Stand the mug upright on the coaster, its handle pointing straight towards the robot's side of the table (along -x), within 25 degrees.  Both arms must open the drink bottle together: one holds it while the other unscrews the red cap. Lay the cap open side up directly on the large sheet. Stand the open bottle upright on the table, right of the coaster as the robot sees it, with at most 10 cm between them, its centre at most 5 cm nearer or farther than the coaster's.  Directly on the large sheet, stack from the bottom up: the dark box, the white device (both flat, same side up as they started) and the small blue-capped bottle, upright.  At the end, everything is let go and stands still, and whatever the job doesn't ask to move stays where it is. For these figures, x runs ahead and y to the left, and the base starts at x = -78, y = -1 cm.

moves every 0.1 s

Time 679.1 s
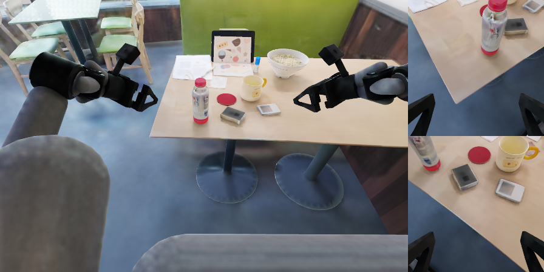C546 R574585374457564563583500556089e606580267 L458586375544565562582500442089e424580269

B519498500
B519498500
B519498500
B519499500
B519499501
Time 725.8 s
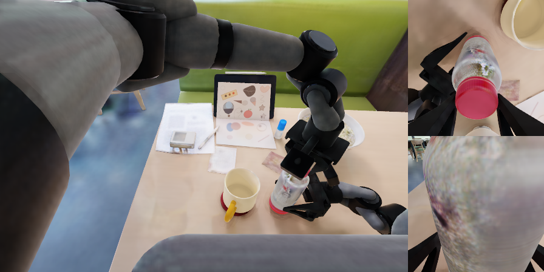C547 R551625313401510499499501600069e614583234 L557599316501600498428502569041e479523305

R498496505501502501460
R498496504501501501460
R498496504501501501460
R498496504501501501460
R498497503
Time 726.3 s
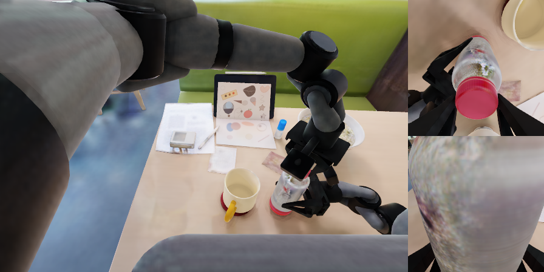C547 R551625314401510499499501600061e614583234 L557599316501600498428502570041e479523304

R499497502
R499497501
R499497501
R500497501
R500498501
R500498501
R500498501
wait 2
L500499500500487500490
L500499500500474500490
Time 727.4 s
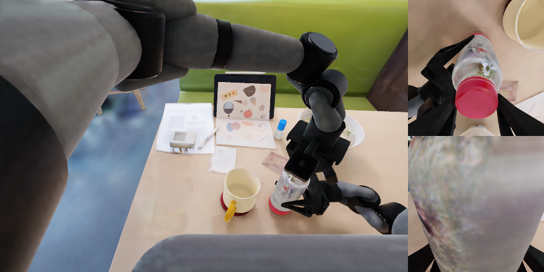C547 R551625314401510499500502600061e614583234 L558599316501600499424501565041e479523304

R499498499 L499499500500465500490
L498499500500462500490
L498499501500460500490
L498499500499461499490
L499500499499462499490
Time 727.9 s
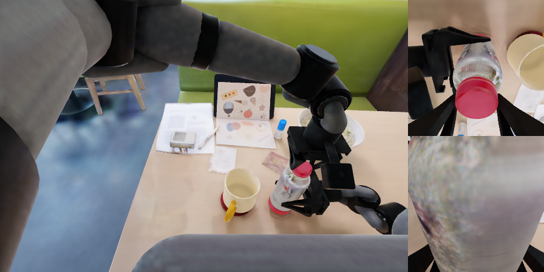C547 R551625314400510499500502600061e614583234 L557599316500600500400500496041e473517302

L500500499499462499490
L501500499500462499490e501503502
L501500499500462499490e505507503
L502500498499462499490
L502500500500461498490
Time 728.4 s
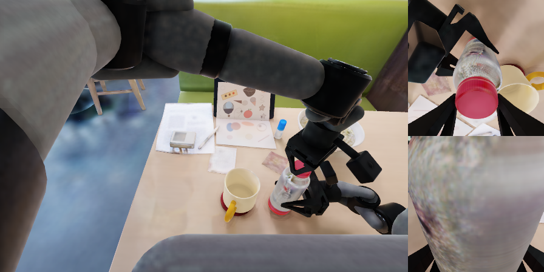C547 R551625314400510499500502600061e614583234 L556599316499600499427498431041e476519303

L503498499500463498490
L504498499500463498490
L504499500500471499490
L504499500500480499490
L503492501500490499490
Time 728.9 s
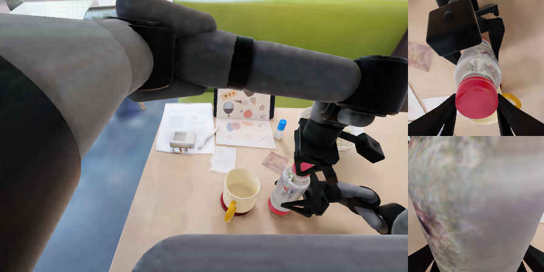C547 R551625314400509500500501600061e614583234 L556597315499600498471498404041e481527305

L504484501500497498490
L503487501
R502503500 L503492502e501489498
R501503499 L502496503e501492498
R502503500 L503496502
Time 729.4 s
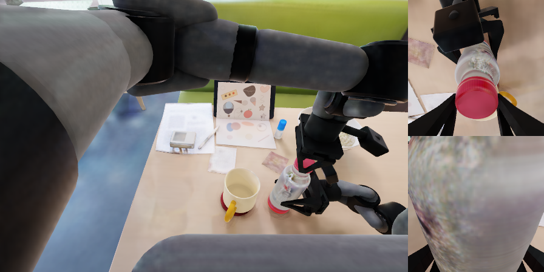C547 R550624315400509499499501600061e614583234 L556594315499600498474498404041e482525305

R502502500 L503498501
R501501500 L503498501
hold
hold
hold
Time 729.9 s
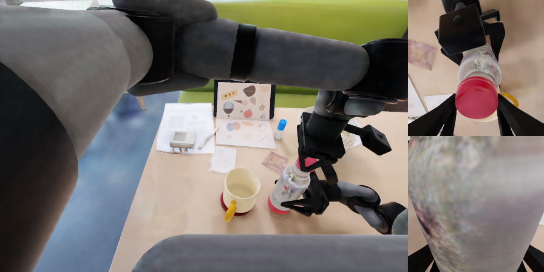C547 R551624314400509499499501600061e614583234 L557594316501600499473499404041e482525305

R501500500500500500530
R501500500500500500530
R500500500500501500526
R500500500500501500507
hold
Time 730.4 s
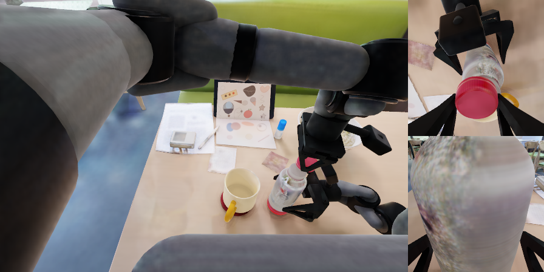C547 R551624314400509499499501600089e614583234 L557594316501600499473499404041e482524305

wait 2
R514498501 L500496500
R527497501 L500493500
R541496500 L500490499
R547498496 L500488500
R537494497498498501500 L498486500501501499490e496484496
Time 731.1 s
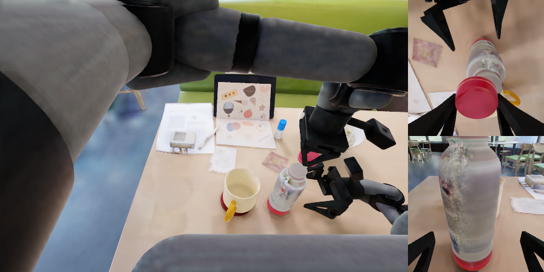C547 R566622316400508502502501600089e616580235 L557590317501600500473500404041e481522304

R525489499497497503500e510483510 L498484501504502497490e491484496
R512471508493496509479e511480518 L498481510513504488490
R505456517490495514479 L497480516519507482490
R496446528489494518489 L492484521521508477490
R489444533488493519500 L489486527522507475490
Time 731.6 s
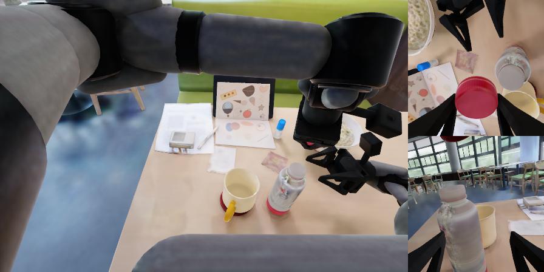C547 R569605324401485498495517598067e619574244 L558580323531591528466538414041e464524303

R484444540489494520500 L485488529521507474490e433516482
R484446544491495519500 L482490530520507474490e435512474
R483453542491495517500 L479490532518506476490
R483458541492494515500 L479492531515506478490
R484466540493495513500 L479493530513506479490
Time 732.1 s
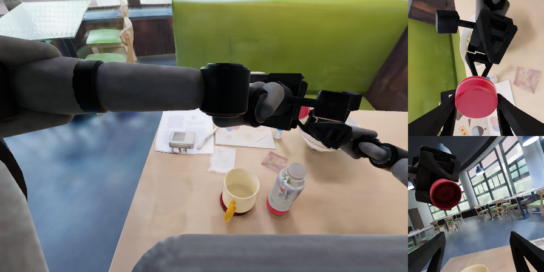C547 R561584346409458497481534592067e613577260 L552571337572554545481577439041e437532292

R483469539493494512500 L478494530512505479490
R481474536492494510500 L474493536511504480490
R480476532493493509500 L472494535510504480490e485519488
R478478521496494507500 L474494532509504482490
R477480510498496505500 L476495528507504484490
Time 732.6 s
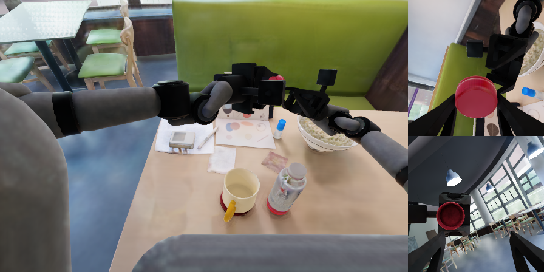C547 R552574361417445496469542585067e604578276 L542565353589514544507590457041e428542286

R478484503499498503500 L480493523507504483490
R477485500 L483495520508504482490
R486490500 L493501509504503489490e504528501
R495497500 L500504502500501497490e501517499
L503503497
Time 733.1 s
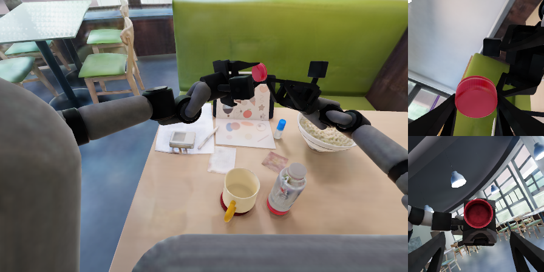C547 R546568361418443494466540585067e603578277 L535563361591493541523590464041e429552286

L503501498
hold
hold
hold
hold
